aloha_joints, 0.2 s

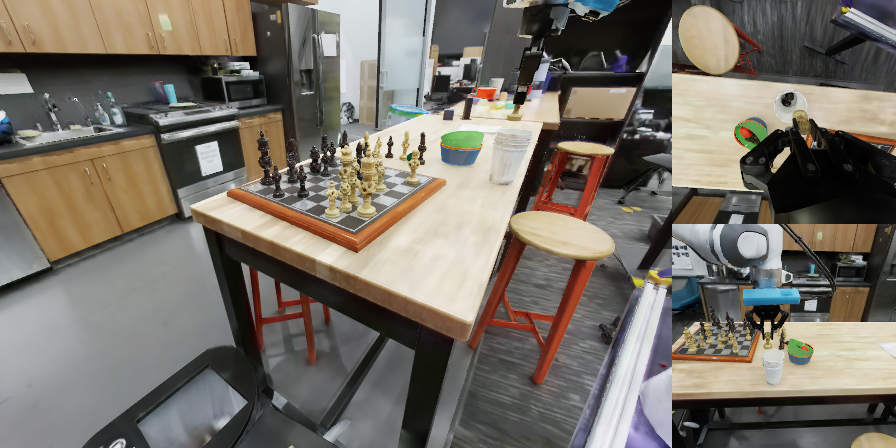R joints 9 -13 -48 -123 -8 117 -52, 390 -337 199, 2 0 -100, -29 96 0, 25. Camera 156 423 273, 65 -58 -49, -68 -74 -2
[0.160, -0.222, -0.834, -2.154, -0.144, 2.037, -0.907, 0.29]

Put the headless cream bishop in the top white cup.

[0.163, -0.173, -0.863, -2.119, -0.124, 2.030, -0.964, 0.00]
